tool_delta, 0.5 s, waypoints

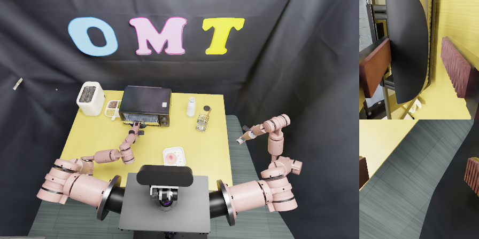R 418 1064 525, -2 95 31, 78 -18 60, 81. L -254 1127 619, 3 69 72, -3 72 -69, 45. Camera 1276, 2 85 52, 100 -2 0

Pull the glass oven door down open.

L503592505515500500481
